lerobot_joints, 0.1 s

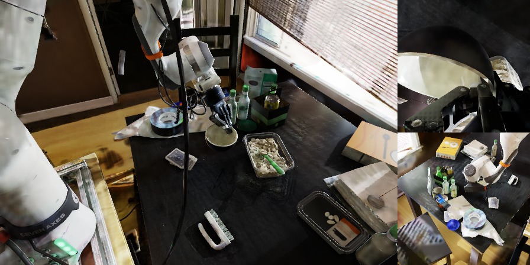R joints 16 34 4 -114 -55 129 125, 573 86 103, 16 -58 -80, 88 44 -15, 9. Camera 163 -396 631, 38 66 -65, 85 -52 -2
{"j1.pos": 16.3, "j2.pos": 34.3, "j3.pos": 4.1, "j4.pos": -113.9, "j5.pos": -54.8, "j6.pos": 128.8, "j7.pos": 124.6, "grip.pos": 10}

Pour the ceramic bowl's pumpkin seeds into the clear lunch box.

{"j1.pos": 20.6, "j2.pos": 43.3, "j3.pos": 1.8, "j4.pos": -107.9, "j5.pos": -58.9, "j6.pos": 125.5, "j7.pos": 127.2, "grip.pos": 0}
